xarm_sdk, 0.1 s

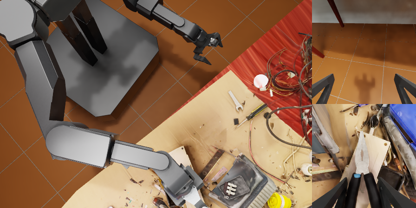R 797 -303 56, 43 -7 -90, -23 -97 -4, 50. L 603 270 -223, 84 10 -53, 3 -99 -13, 99. Base. Camera 645 -272 886, -12 16 -98, 81 58 0
right.set_servo_cartesian([796.8, -303.2, 56.3, -177.6, -25.9, -14.1])
right.set_gripper_position(426)
left.set_servo_cartesian([603.1, 270.1, -223.3, -166.2, -56.6, -9.6])
left.set_gripper_position(844)
base.move(0.0, 0.0, 0.0)

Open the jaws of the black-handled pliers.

right.set_servo_cartesian([797.3, -303.8, 56.8, -177.7, -26.0, -14.3])
right.set_gripper_position(385)
left.set_servo_cartesian([603.1, 270.1, -223.2, -166.2, -56.6, -9.6])
left.set_gripper_position(843)
